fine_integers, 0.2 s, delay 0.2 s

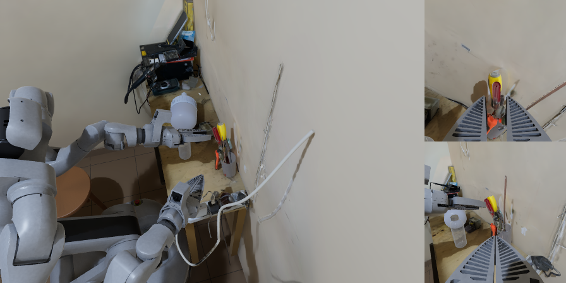R 420 -86 215, 65 66 -37, 71 -70 0, 0. L 505 90 213, 94 -9 -33, 7 -89 44, 38. Camera 267 -576 1100, 23 56 -80, 93 -38 0
42003,-8614,21520,-21193,-8830,-14335,0,50461,8991,21309,22772,4456,15756,3816

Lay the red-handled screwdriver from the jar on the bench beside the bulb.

42003,-8606,21529,-21194,-8824,-14327,0,54352,8644,20445,22616,4566,16073,4000
